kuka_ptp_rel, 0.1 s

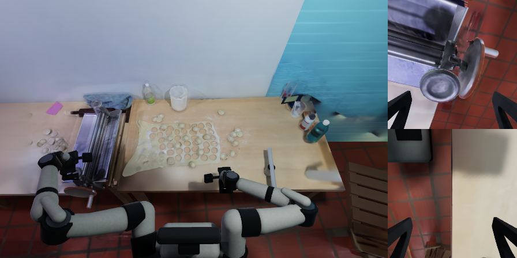R joints -55 73 -74 -142 -7 59 -57, 313 -173 134, 4 0 -100, 100 2 4, 89. L joints -15 122 -17 -98 27 -8 -71, 332 565 270, 0 1 -100, -95 -30 0, 89. Camera -83 -17 1270, 55 0 -84, 0 -100 0

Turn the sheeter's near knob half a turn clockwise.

R: GRIP(89.1)
L: PTP_REL {A1 0.24, A2 -0.20, A3 0.25, A4 0.54, A5 0.03, A6 0.25, A7 -0.14}
